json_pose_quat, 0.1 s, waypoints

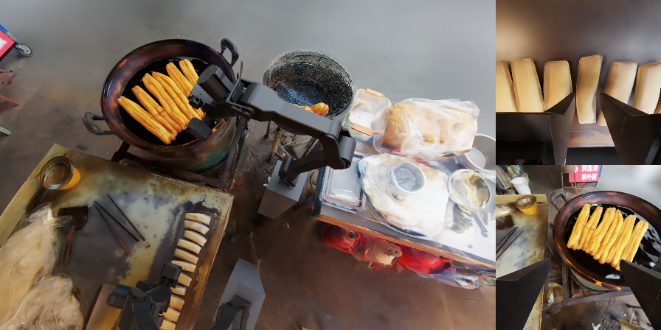R 353 -249 334, 77 -1 -63, -1 -100 0, 86. L 252 303 23, -2 -1 -100, 12 -99 1, 30. Camera 63 31 875, 14 -31 -94, -92 -40 0
{"right": {"position": [0.353, -0.249, 0.334], "rotation": [0.002, 0.904, -0.004, 0.428], "gripper": 0.086}, "left": {"position": [0.252, 0.303, 0.023], "rotation": [0.003, 0.998, 0.059, -0.010], "gripper": 0.030}}

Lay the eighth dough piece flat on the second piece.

{"left": {"position": [0.252, 0.303, 0.019], "rotation": [0.001, 0.998, 0.062, -0.013], "gripper": 0.031}}
